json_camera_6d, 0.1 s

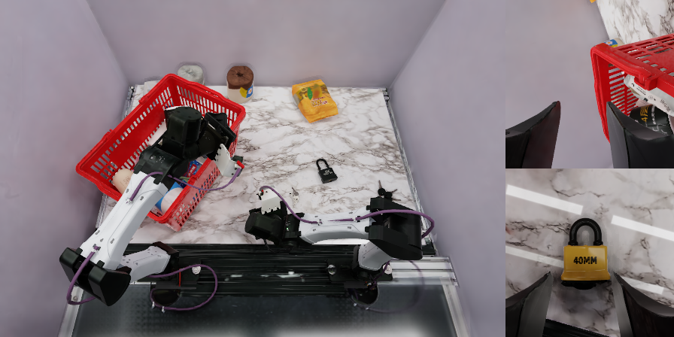R 50 180 978, -21 -22 95, 95 -27 14, 66. L -85 -117 795, 59 -32 74, -39 69 61, 49. Camera 973, 2 -47 -88
{"right": {"position": [0.050, 0.180, 0.978], "rotation": [-0.229, -0.937, -0.264, 0.951, -0.273, 0.143], "gripper": 0.066}, "left": {"position": [-0.085, -0.117, 0.795], "rotation": [0.705, 0.648, -0.287, -0.387, 0.692, 0.609], "gripper": 0.049}}

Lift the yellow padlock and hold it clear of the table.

{"right": {"position": [0.050, 0.180, 0.978], "rotation": [-0.229, -0.937, -0.264, 0.951, -0.273, 0.143], "gripper": 0.026}, "left": {"position": [-0.085, -0.117, 0.795], "rotation": [0.706, 0.648, -0.288, -0.388, 0.693, 0.608], "gripper": 0.050}}
